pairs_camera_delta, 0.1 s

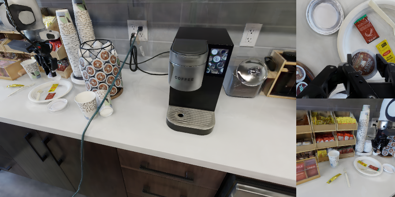R -496 -127 811, -1 83 56, -88 -27 38, 44. Camera 506, -3 -80 -60

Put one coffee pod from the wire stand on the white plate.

position x=-10 y=+0 z=+18 rotation rx=-2.5 ry=+0.2 rz=+1.4 grip=-40
